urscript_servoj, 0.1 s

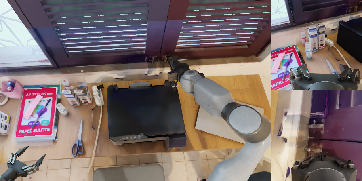R joints 52 52 -121 76 39 -5 1, 782 -278 206, 81 16 -56, 55 11 83, 0. L joints 113 -54 -96 -130 -34 41 56, 307 375 247, 72 -39 -57, -47 -88 0, 89. Camera 136 -53 1203, 41 -3 -91, -7 -100 0
servoj([0.9052, 0.9097, -2.1131, 1.3343, 0.6800, -0.0956, 0.0254]) # right
rq_move(255) # right
servoj([1.9791, -0.9379, -1.6802, -2.2643, -0.5872, 0.7152, 0.9793]) # left
rq_move(1) # left

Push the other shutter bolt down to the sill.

servoj([0.8926, 0.9144, -2.1123, 1.3306, 0.6808, -0.0959, 0.0311]) # right
rq_move(0) # left
